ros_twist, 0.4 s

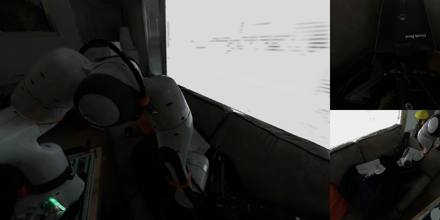R 666 -250 346, 70 -51 -50, -64 -76 -12, 8. Camera 282 -447 969, 29 84 -46, 94 -34 -2

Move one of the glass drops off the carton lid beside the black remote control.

twist: {linear: {x: 0.001, y: -0.002, z: -0.006}, angular: {x: 0.00, y: 0.02, z: 0.02}}
gripper: {position: 0.000}
